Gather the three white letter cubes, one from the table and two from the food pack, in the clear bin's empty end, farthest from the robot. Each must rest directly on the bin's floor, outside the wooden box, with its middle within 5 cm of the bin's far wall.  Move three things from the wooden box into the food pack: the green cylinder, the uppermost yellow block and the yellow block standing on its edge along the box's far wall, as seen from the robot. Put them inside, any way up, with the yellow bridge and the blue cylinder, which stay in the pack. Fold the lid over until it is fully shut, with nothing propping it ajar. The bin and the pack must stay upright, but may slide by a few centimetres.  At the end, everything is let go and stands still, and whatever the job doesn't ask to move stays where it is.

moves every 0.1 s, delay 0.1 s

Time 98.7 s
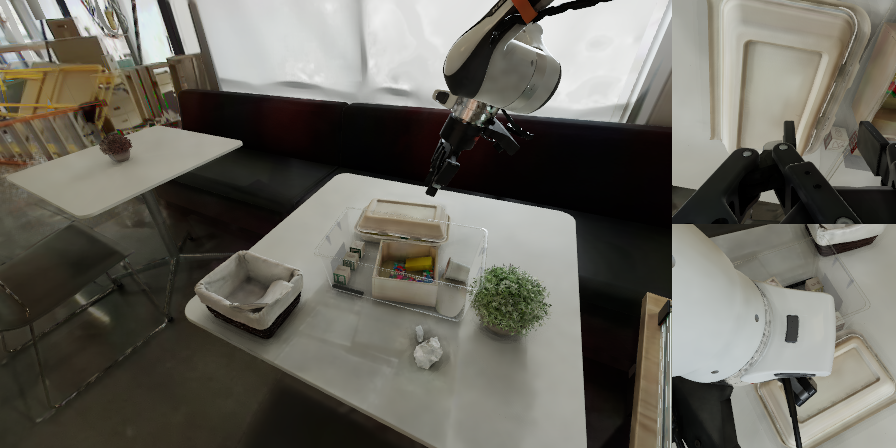C534 R547591419464593507483500401053e613464330

R513474479499500498530
R510483482500500498520
R509489484500499499511
R508491486
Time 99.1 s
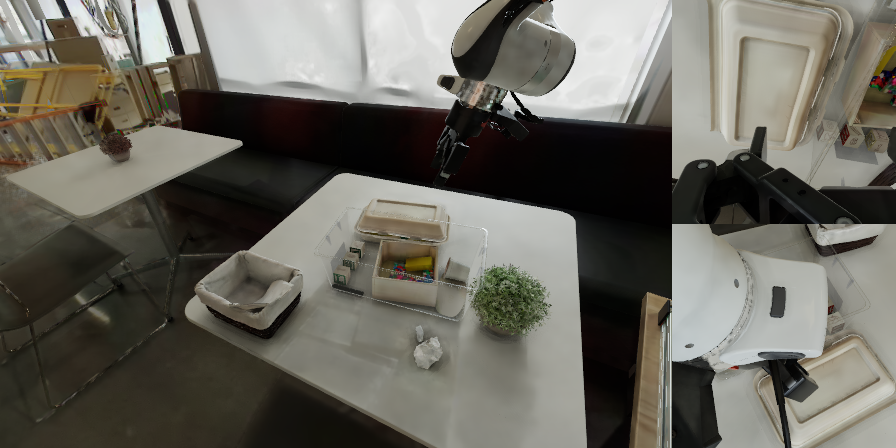C534 R549585417465594507483500402087e614461324

R507491487
R507491488
R505490489
R504491492
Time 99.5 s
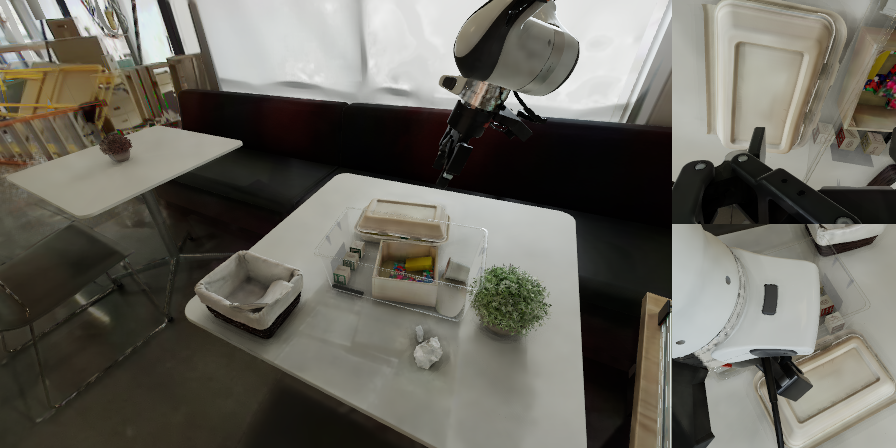C534 R550585415466594506483500401088e614461322

R502494495
R500498498
hold
R498502502
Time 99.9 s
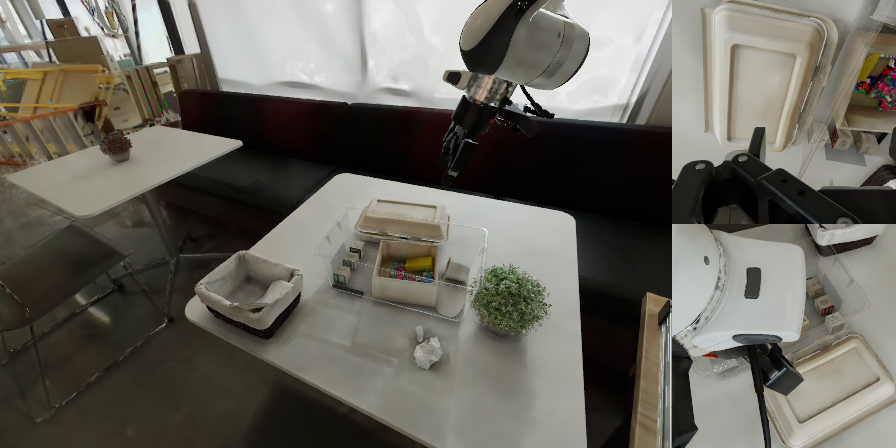C534 R551582413467594506483501401088e615459318

R498502502
R497502503
R498502503
R498502503
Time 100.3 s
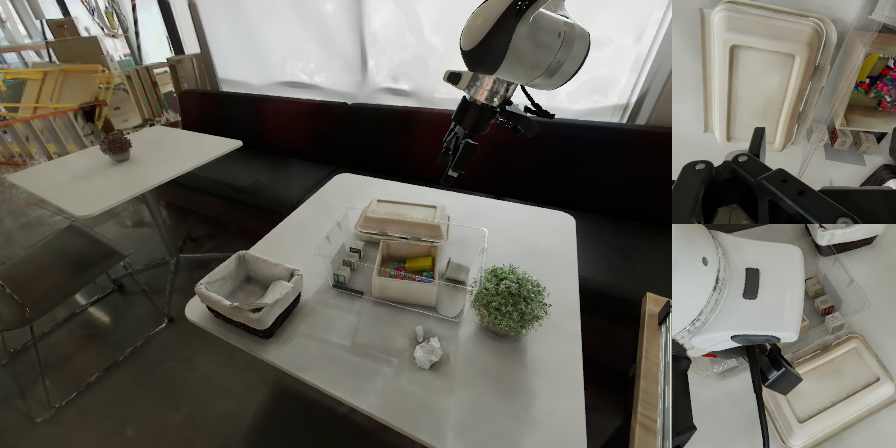C534 R551582413467594506483501401088e615459318

R498502503
R498502503
R498501503
R498500503
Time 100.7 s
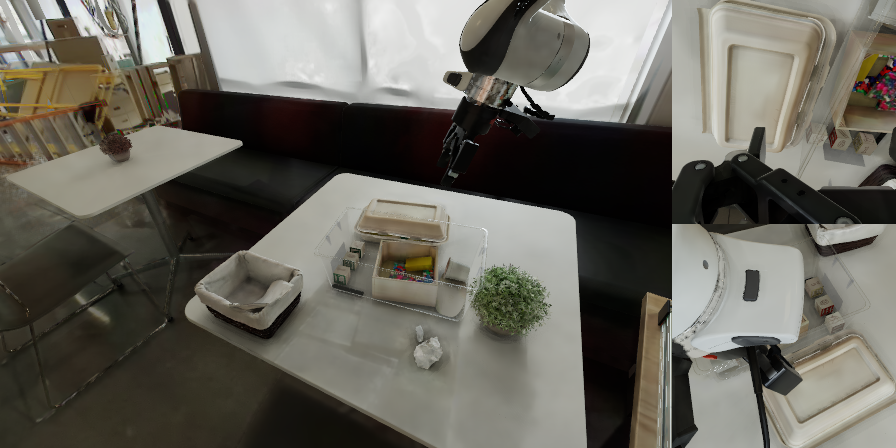C534 R551583413466594506484500401088e615459319

R498499503
R499499503
hold
hold
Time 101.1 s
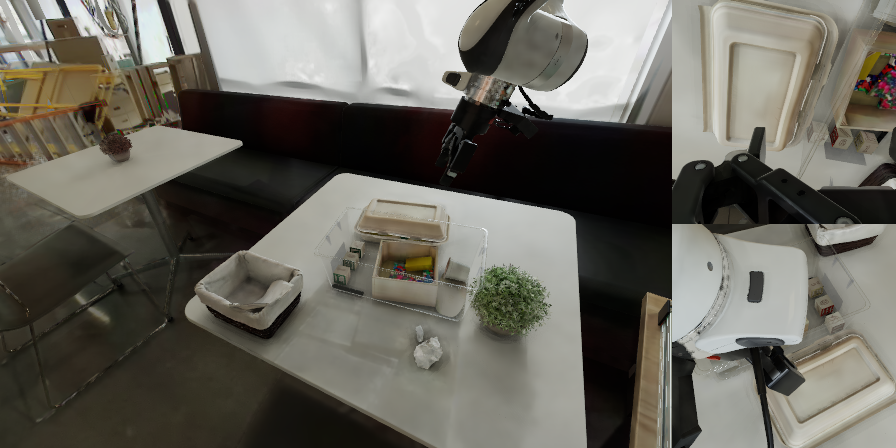C534 R551583414466594506484500401088e615460319

hold
hold
hold
hold
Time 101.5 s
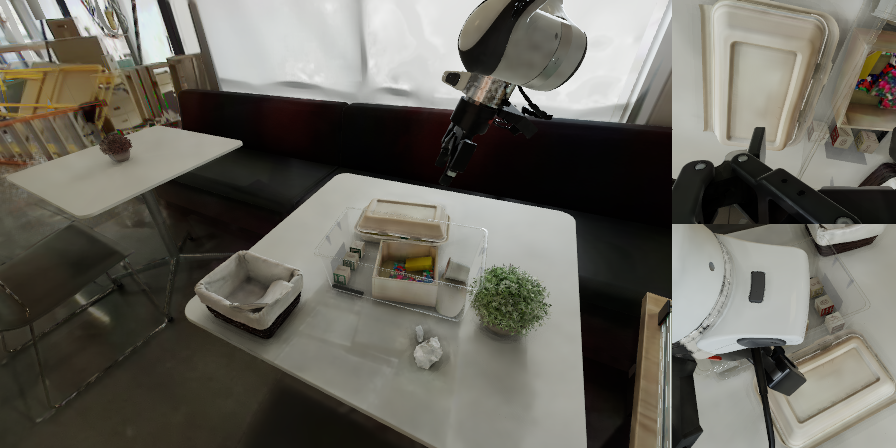C534 R550583414466594506484500401088e615460319

hold
hold
hold
hold
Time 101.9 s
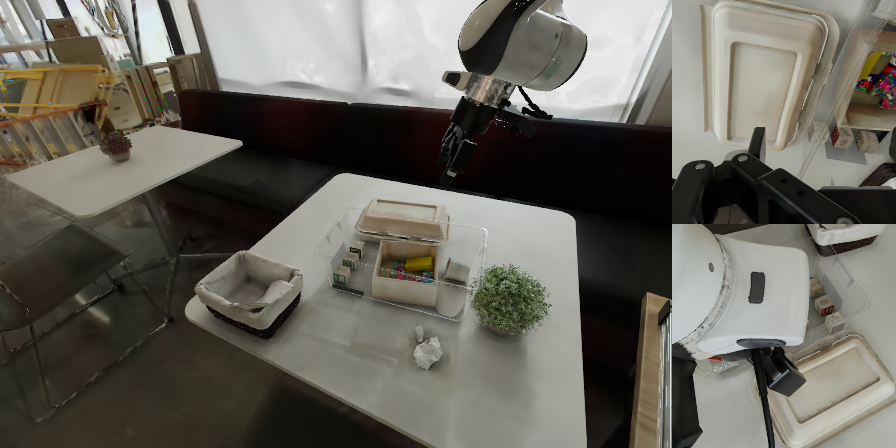C534 R551583414466594506483500401088e615460319

hold
hold
hold
hold
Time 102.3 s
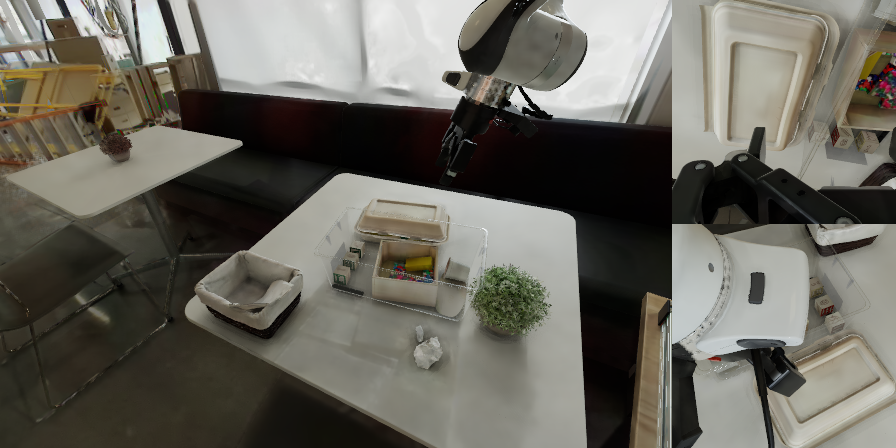C534 R551583414466594506483500401088e615460319

done
